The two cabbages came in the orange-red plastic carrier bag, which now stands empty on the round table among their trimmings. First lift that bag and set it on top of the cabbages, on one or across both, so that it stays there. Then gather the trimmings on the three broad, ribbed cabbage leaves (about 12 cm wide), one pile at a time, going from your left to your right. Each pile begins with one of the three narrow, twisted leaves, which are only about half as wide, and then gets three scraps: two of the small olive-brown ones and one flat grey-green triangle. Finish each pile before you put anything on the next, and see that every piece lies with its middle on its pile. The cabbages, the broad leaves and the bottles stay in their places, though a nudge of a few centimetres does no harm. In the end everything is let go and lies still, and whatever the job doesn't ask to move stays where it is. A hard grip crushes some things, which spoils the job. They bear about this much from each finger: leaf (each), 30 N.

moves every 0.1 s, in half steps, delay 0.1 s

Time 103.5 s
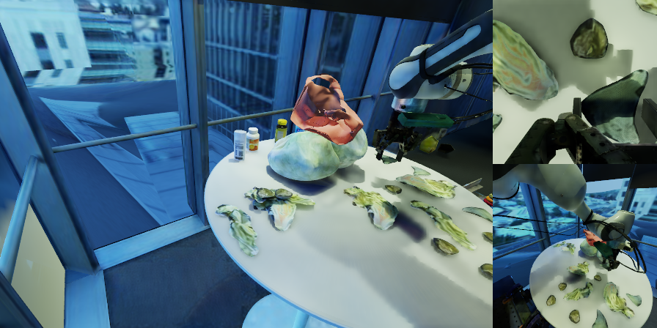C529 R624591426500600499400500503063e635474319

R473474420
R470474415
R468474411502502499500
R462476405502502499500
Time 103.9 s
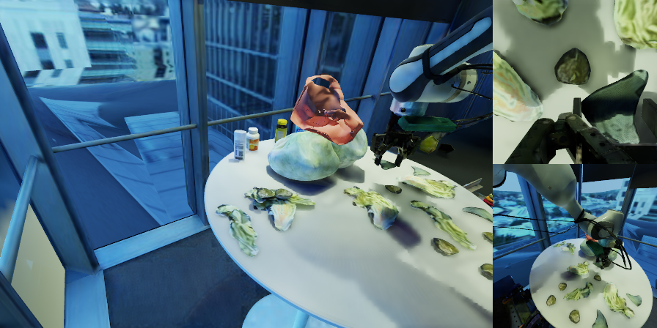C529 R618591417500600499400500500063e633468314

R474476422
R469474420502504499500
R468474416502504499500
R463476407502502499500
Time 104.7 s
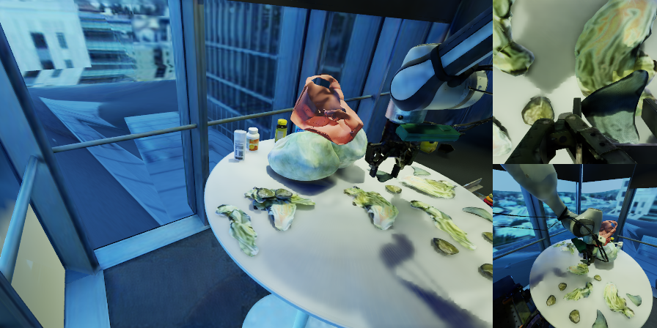C529 R605590398500600498400500494063e630459303

R475478424
R471478421502504499500
R470478417502504499500
R463478409503502501500
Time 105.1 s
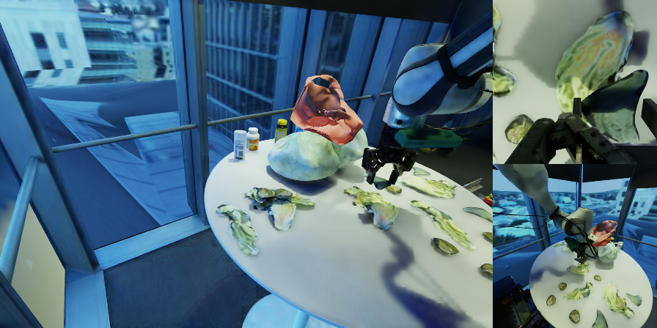C529 R598590388501600498400501492063e629456298

R473478425
R472478423
R471478419503504501500
R465480413503504501500
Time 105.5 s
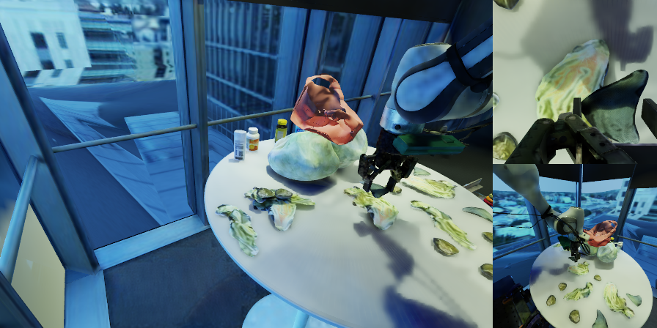C529 R591590379500600498401500490063e628453293

R476480428
R468480430503504501500
R460480433503504501500
R449482430502502499500
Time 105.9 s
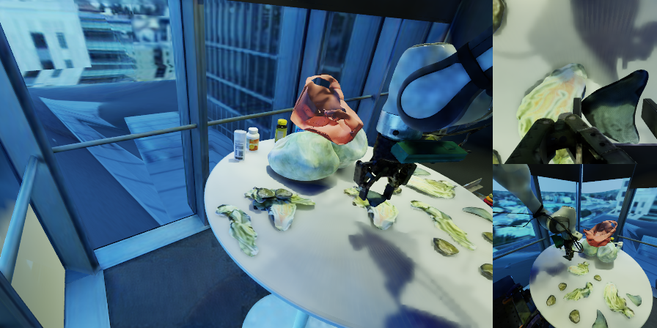C529 R584589370500600498401500487063e628451289

R433482445
R422484463503502501500
R417484484503502501500
R417484515
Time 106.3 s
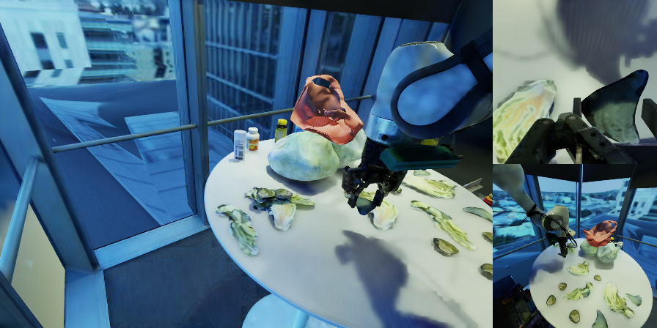C529 R572589362500600499401499484063e625451287

R419490537502502499500
R419496550
R445500540499504496500
R442502543498504494500
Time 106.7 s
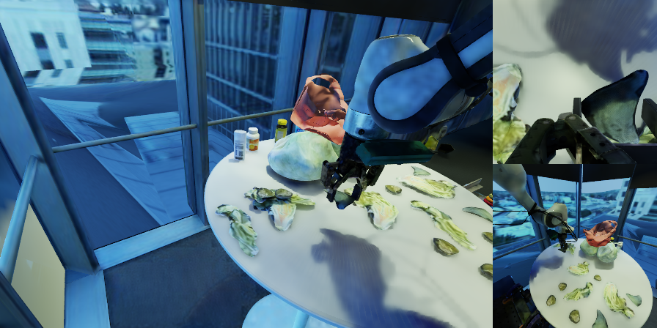C529 R560587367498600501402498481063e621455289

R438500544496502495500
R425498550
R442496541
R438498544499504496500
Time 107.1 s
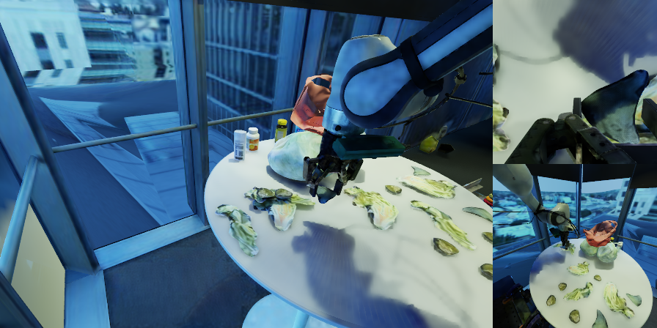C529 R551588373499600500402499479063e615461293

R435498547499502496500
R424496553
R440496544
R437502547499502496500
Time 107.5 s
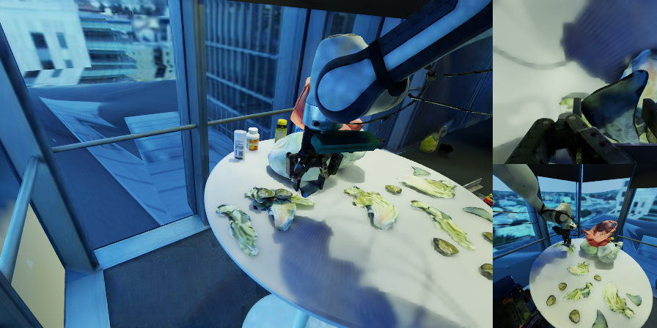C529 R541588379499600501403499477063e610468297

R435508547
R435510547499502496500
R441520545499500496500
R452526540
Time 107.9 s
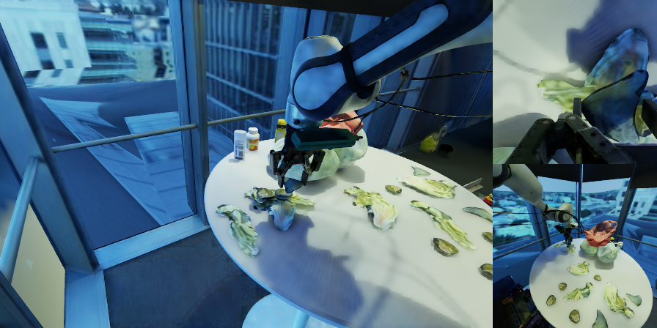C529 R532590384499600500403499474063e606477301

R461526535499500496500
R471520528
R479516521
R486512515
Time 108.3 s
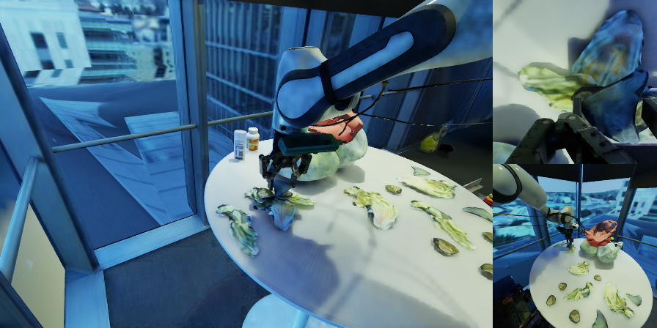C529 R528595387500600500404500473063e603485304

R489510512497502499500
R492508509
R494506508
R496504508
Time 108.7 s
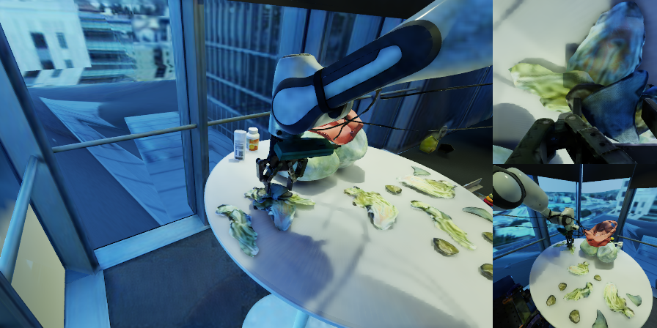C529 R527599388500600500404500473063e602488305

R497504505
R497500503
R497494503
R497490503
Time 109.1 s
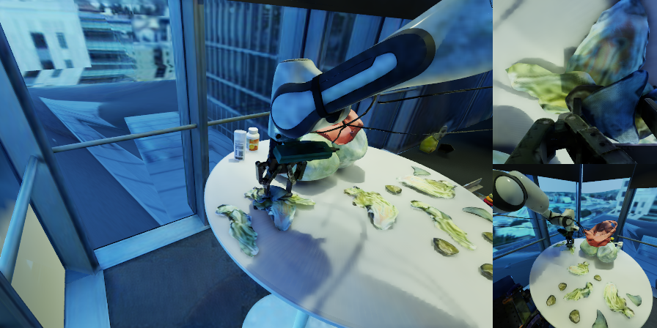C529 R527601388500600500404500473063e602490306

R497488503
R499488503
R499488503
R499490503
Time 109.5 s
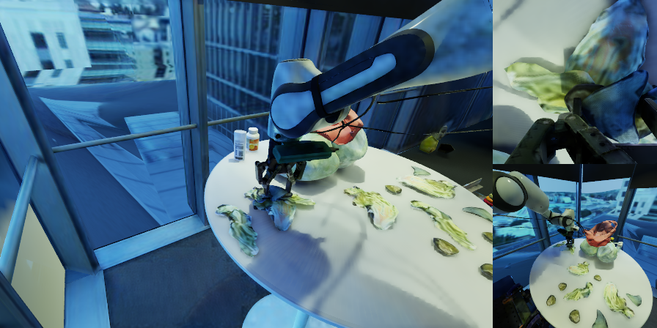C529 R526600389500600500404500473063e602490306

R498494501
hold
hold
hold
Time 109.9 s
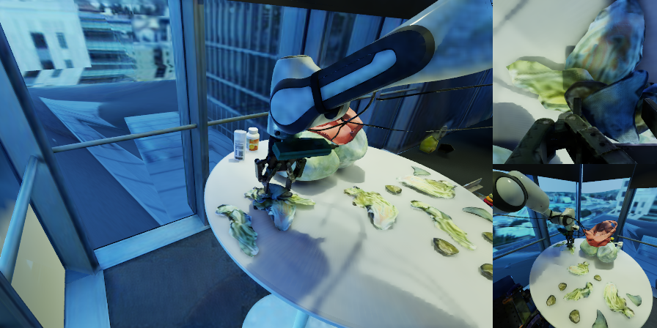C529 R526599389500600499404500473063e602491306

hold
hold
hold
hold
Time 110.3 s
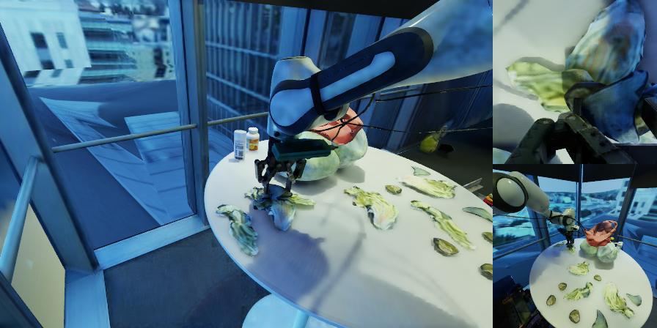C529 R526599389500600499404500474063e602491306

hold
R499502503
R495506506
R495508506
R497508505
R499506504502500499513
R499504504500500500513
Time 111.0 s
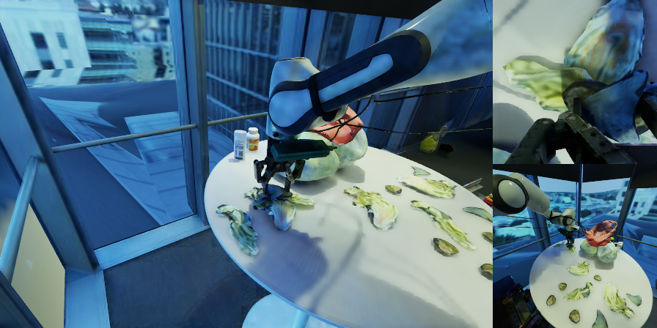C529 R526600389500600499404500474066e601492307

R499500504502500499510
R499498504
R501488502
R503480501
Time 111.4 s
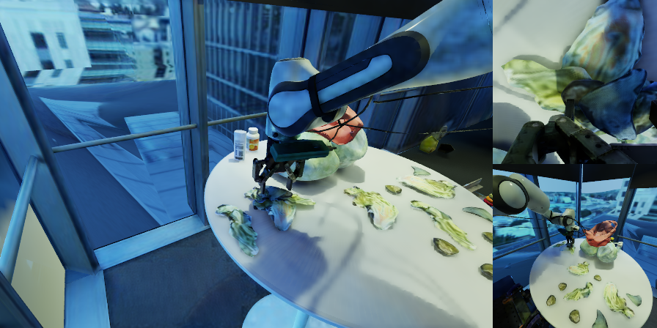C529 R525600389500600500404500474076e601492307

R485480486500498500512
R472478469499498498512
R451482448499492498510
R435486432499488498500
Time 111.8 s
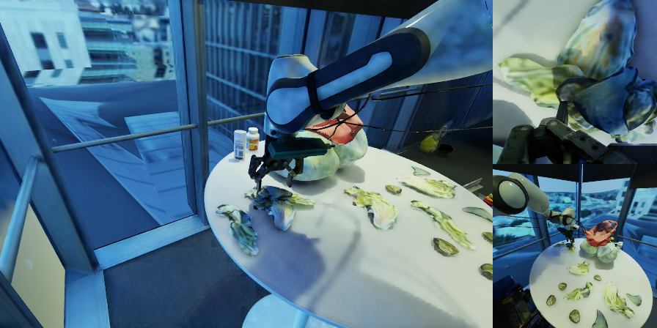C529 R522598387500600499404500473088e600492305

R450490446501488497500
R451496448501486497500
R449500449500484500500
R464500465500488500500
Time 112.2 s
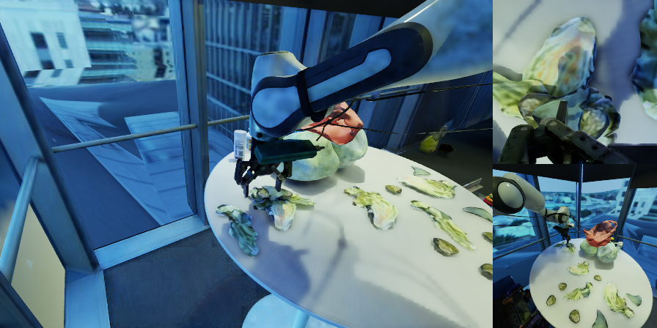C529 R513597378500600500406500466088e597493302

R456508459500486500500
R454514458500484500500
R460514464500484500500
R460524466501484497500
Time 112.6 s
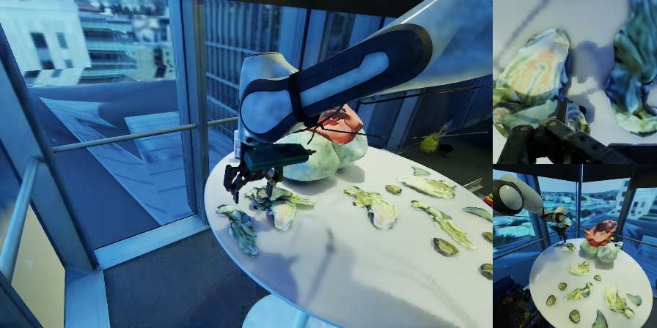C529 R506598372500600499408499462088e595495300

R466528473501482497500
R470530478500482500500
R476528482500484500500
R482526491500484500500
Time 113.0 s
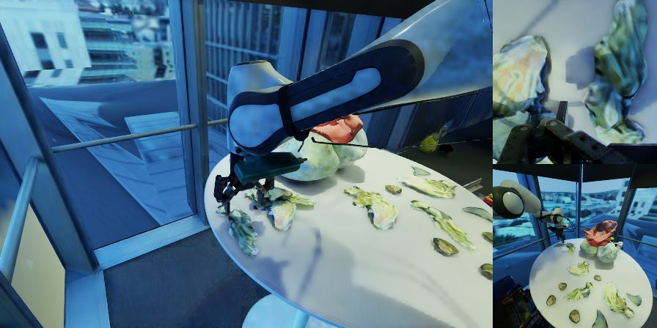C529 R502602368501600500410500457088e593498299

R488522495500484500500
R491520497501484502500
R491520497501484502500
R491518497501484502500
